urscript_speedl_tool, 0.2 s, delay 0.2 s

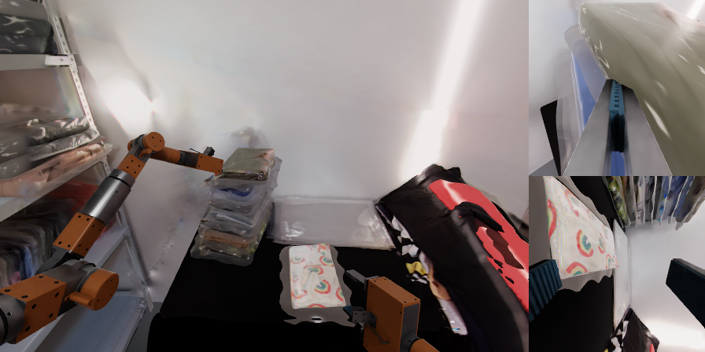R 213 529 436, -35 28 90, 3 -95 30, 88. L -143 343 784, 60 47 64, 77 -13 -63, 0. Base. Camera 632, 0 43 90, 100 0 0

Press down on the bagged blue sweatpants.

speedl(in_tool([0.000, 0.000, 0.000, 0.00, 0.00, 0.00]), a=5) # right
rq_move(1) # right
speedl(in_tool([-0.005, -0.003, 0.003, 0.00, 0.00, 0.00]), a=5) # left
rq_move(255) # left
set_base([0.000, 0.000, 0.00])
